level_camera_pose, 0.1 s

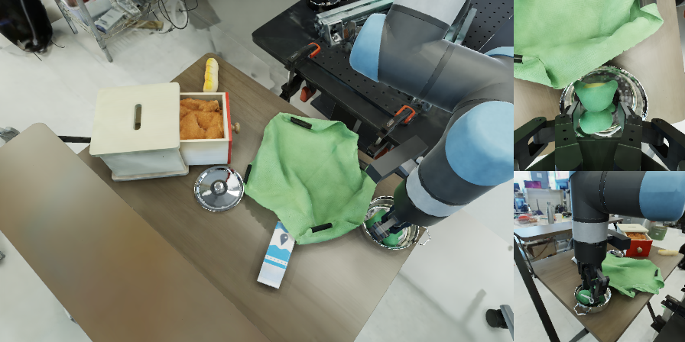R 241 564 177, 0 100 0, 84 0 54, 46. Camera 598, 0 89 45, 100 0 0
R560641294500600500584500554046

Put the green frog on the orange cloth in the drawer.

R560642295500600500584500554046
